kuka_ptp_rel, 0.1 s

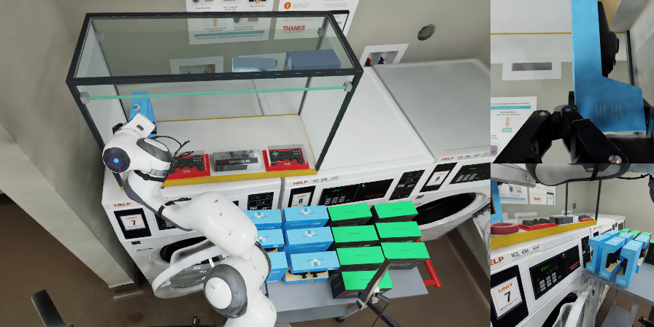R joints 143 -40 -96 -86 -89 131 60, 771 272 199, 85 7 -52, -7 100 1, 56. Camera 4 -12 1028, 58 -8 -81, -5 -100 7

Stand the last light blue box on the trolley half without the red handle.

PTP_REL {A1 -0.26, A2 0.22, A3 0.11, A4 -0.22, A5 0.08, A6 -0.26, A7 -0.02}
GRIP(15.9)
